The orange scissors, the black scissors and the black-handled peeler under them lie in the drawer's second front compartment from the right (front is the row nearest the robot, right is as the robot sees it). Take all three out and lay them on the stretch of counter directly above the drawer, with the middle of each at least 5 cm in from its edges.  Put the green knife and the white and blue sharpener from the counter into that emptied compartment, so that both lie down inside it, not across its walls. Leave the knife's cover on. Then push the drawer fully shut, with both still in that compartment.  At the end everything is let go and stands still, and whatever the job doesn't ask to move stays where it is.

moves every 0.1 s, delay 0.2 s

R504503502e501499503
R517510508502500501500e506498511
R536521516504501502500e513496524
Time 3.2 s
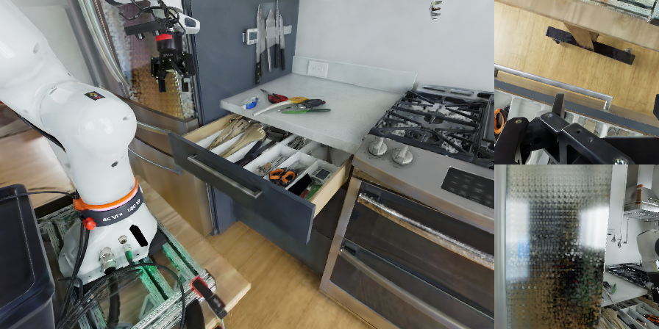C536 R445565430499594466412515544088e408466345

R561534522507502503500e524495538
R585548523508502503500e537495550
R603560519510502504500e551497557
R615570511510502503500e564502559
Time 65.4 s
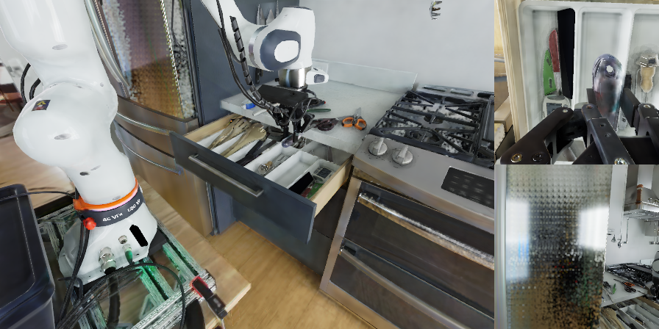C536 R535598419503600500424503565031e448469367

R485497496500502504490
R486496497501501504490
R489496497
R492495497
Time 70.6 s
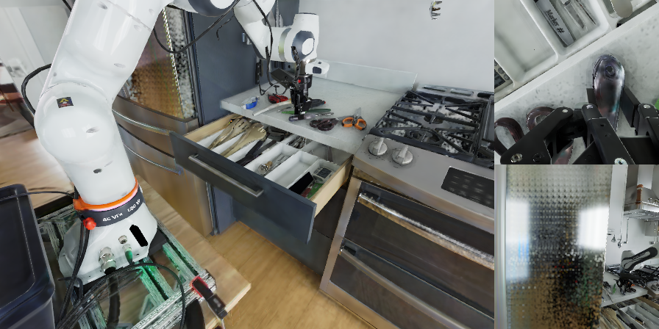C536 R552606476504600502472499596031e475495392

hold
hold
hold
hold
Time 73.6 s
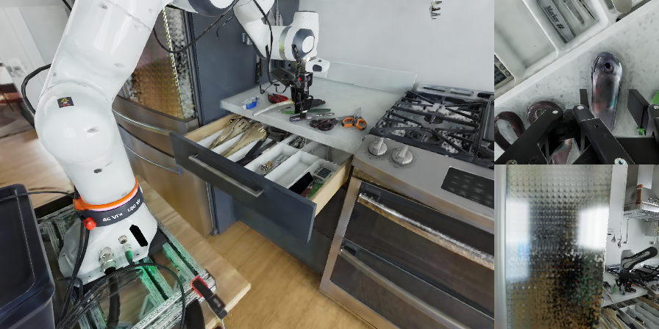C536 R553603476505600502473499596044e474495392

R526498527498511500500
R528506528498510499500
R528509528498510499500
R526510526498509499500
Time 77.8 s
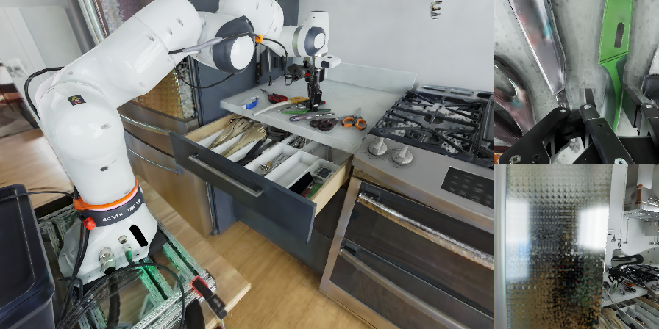C536 R570605492510600499499501600034e481525407

R505504506
R504502506
R504500505
R504500505
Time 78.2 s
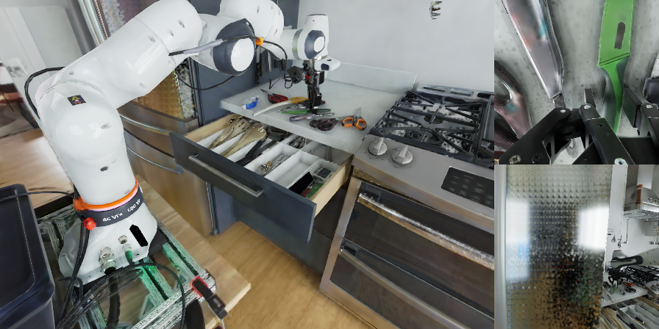C536 R571607493510599499498501600034e481526407

R503501504e499505503
R502501503
R501501502
hold
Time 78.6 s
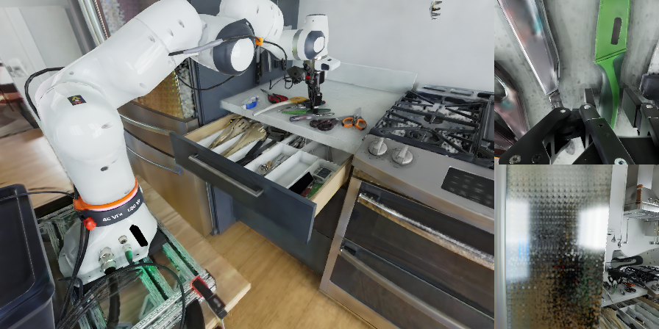C536 R572607494512599500498500600034e481526407

hold
hold
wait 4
R499500500500500501465
R499501500500500501465
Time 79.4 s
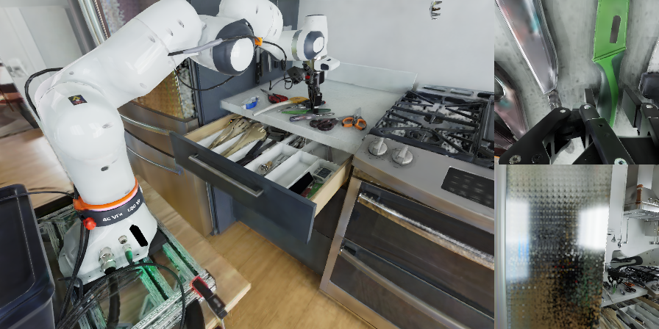C536 R572607494513599500499500600034e481526408

R498501500500500501469
R498500500500500501479
R498500500500500501480
R498500500500500501480
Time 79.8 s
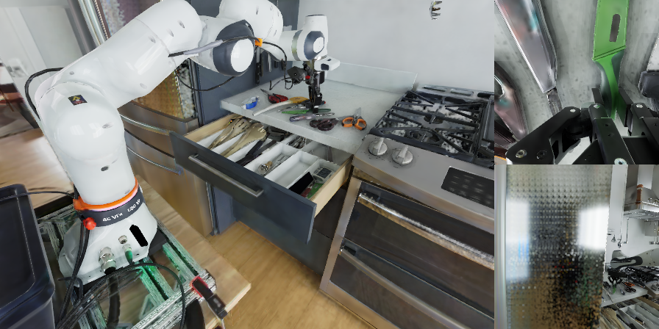C536 R572607494513599500499500600020e481527408

R498500500
R498500500
R498500499
R498500499
R497493498
R497485498
R495476494499495501490
R492468491499490500490
R490467489499489501490
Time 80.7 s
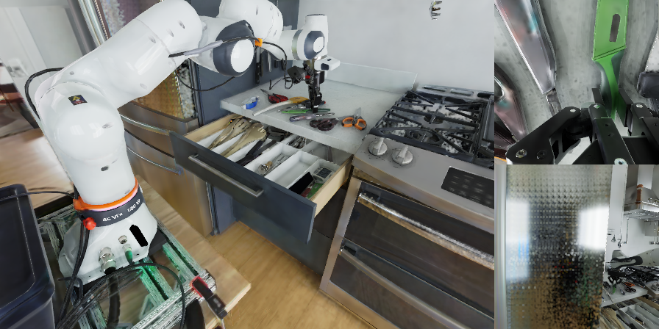C536 R572607494512599500499500600020e481526408

R487469487499489501490
R488479487499492502490
R489487488500495502490
R491494490500496501490
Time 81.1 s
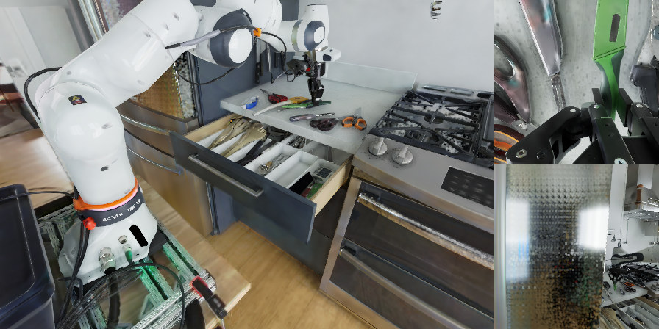C536 R572599494513599501490500600020e480521406

R492496492500497501490
R494496494
R495495496
R496497495
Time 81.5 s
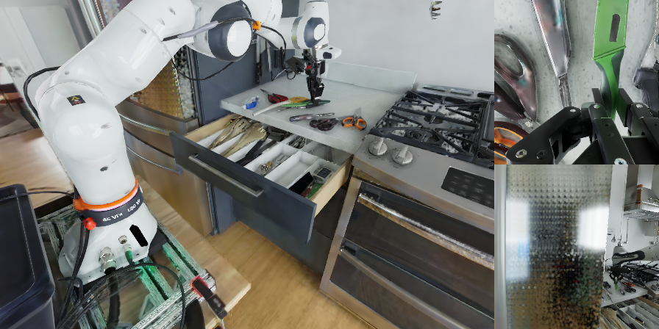C536 R570597492512599501488501599020e480518405

R495503494
R494510494
R494513496
R496512498
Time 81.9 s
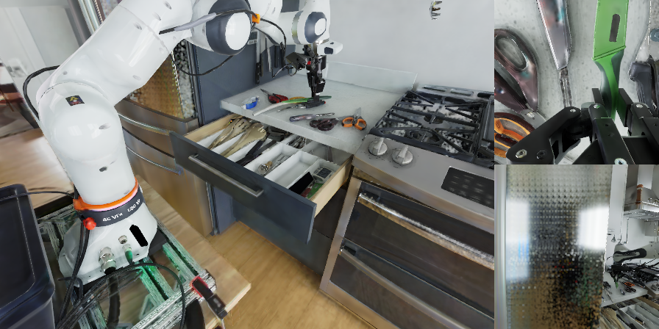C536 R570593492513599503487499599020e479514403

R499507499
hold
R503498501
R503498501
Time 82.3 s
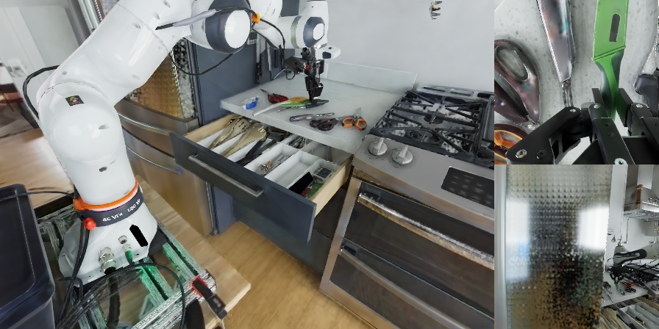C536 R568597491511599502486500599020e479513403

R503498501
R503498501
R503499501
R502499501
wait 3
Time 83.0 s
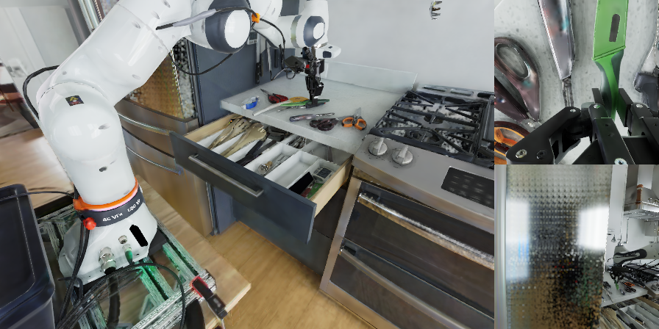C536 R569596491512599502486500599020e479513403

hold
R500502500
R496502491500497500490
R492503481500493500490
R487503468500487500490
R481501455500483501490
R477498452500483501490
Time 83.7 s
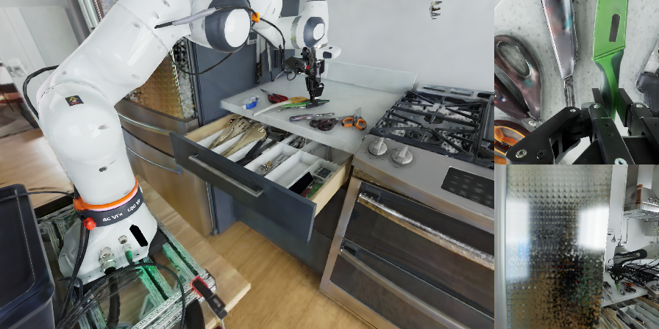C536 R569597490513599502483500599020e479512402

R472496448500482501490
R469496446500480500490
R468497447500481500490
R467498445500481500490
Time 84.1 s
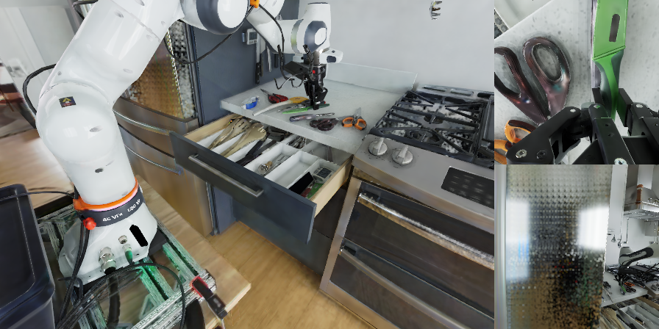C536 R567598480511599504468500595020e478502394

R466499443500480500490
R467499446500482500490
R467499446501482500490
R467498446501481501490
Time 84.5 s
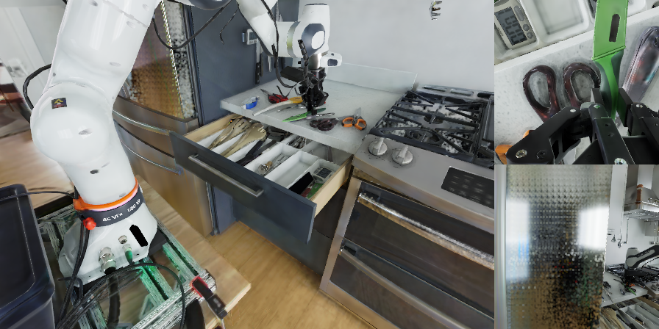C536 R562599467511599505450501587020e475491386

R468498448502482501490
R468499448502482501490
R468500447502481500490
R470501453502483500490
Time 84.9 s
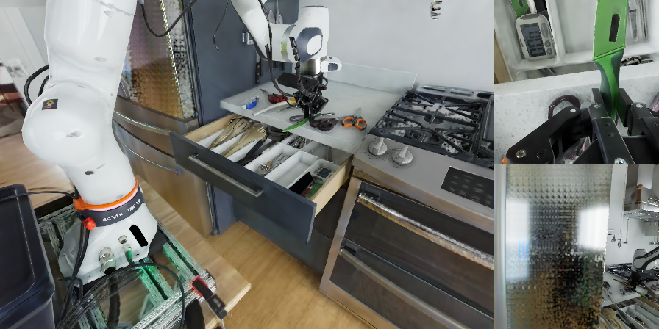C536 R557599454509599506435501576020e470484378

R473511457502485500490
R475521461502486500490
R478524468502489500490
R483532477502492500490
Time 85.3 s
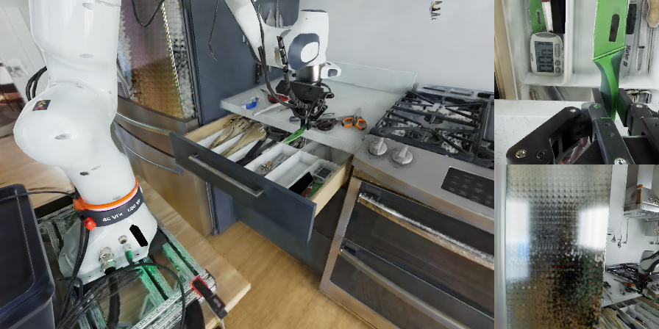C536 R551602443507599507422501563020e466479373

R487537486503494500490
R491543492503495500490
R495536493502496499490
R500538494501496499490
